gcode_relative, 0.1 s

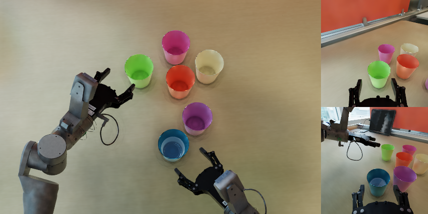R 301 -116 117, 78 54 -31, 57 -82 0, 70. L 526 43 120, 74 -60 -31, -63 -78 0, 70. Camera 106 -25 1071, 34 -3 -94, -9 -100 0

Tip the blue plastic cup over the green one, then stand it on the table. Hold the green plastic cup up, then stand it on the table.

T1 G91 G1 X0.0 Y0.0 Z-3.6
T2 G91 G1 X-1.1 Y-0.9 Z-4.3
